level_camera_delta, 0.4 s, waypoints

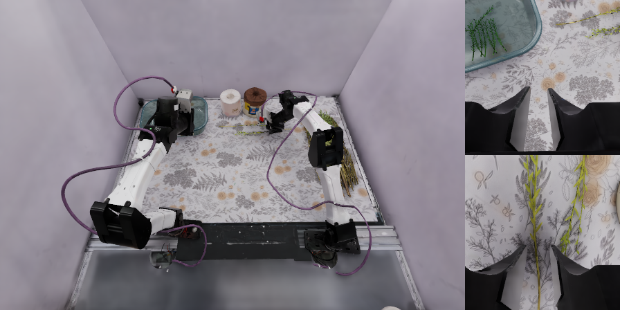R 170 829 649, -58 80 11, -11 -22 97, 29. L -185 621 512, 17 58 80, 98 0 -22, 22. Camera 850, -2 86 52, 100 3 0

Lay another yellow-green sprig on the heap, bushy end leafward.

R501505499499500499496 L500500500500500500501
